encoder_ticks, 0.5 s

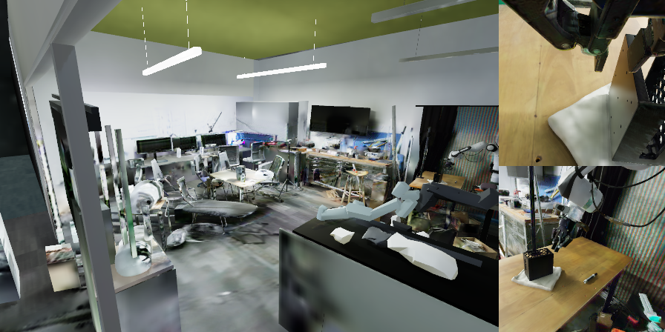R joints -5 8 1 -123 36 131 -116, 574 45 193, 9 44 -89, 100 -6 7, 26. Camera -24 4896 1231, 71 -66 -25, -68 -73 0
1990,2139,2062,643,2452,3536,723,26

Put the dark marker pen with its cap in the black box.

1981,1999,2038,395,2058,3665,909,26
